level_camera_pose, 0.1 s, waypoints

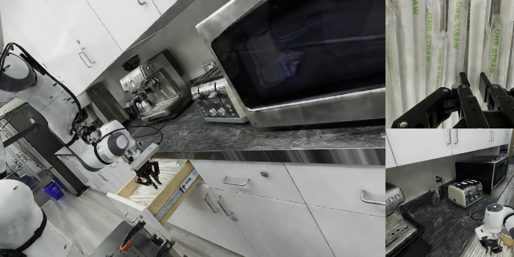R -469 444 873, 0 100 0, -68 -1 -73, 19. Camera 333, -20 32 93, 85 53 0
R383611468500600500432499427019

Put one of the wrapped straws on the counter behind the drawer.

R383611468500600500433500426020
